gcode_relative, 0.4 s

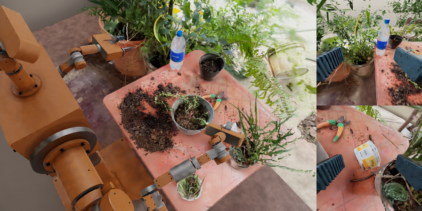R 645 -267 139, 68 14 -72, 39 -90 20, 88. L 473 399 282, 94 2 -34, 2 -100 -1, 88. Camera 67 -482 1189, 30 43 -85, 82 -57 0

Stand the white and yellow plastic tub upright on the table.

T1 G91 G1 X19.6 Y3.5 Z-22.0 A-8.7 B17.5 C10.2 S88.0
